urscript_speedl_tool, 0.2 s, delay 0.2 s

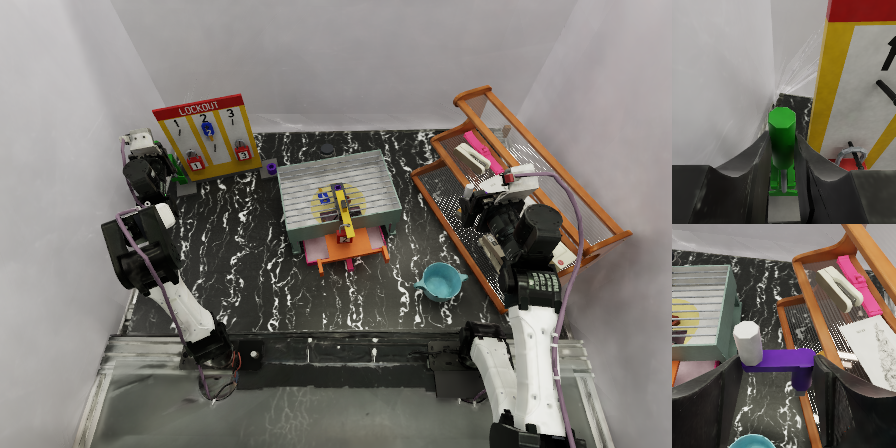R 292 660 459, -17 16 97, 98 1 17, 57. L -502 762 700, -24 -2 97, 97 0 24, 18. Camera 962, -2 86 52, 100 2 0

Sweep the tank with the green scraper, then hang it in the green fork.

speedl(in_tool([0.000, 0.000, 0.000, 0.00, 0.00, 0.00]), a=5) # right
rq_move(210) # right
speedl(in_tool([0.000, -0.001, -0.002, 0.00, 0.00, 0.00]), a=5) # left
rq_move(255) # left
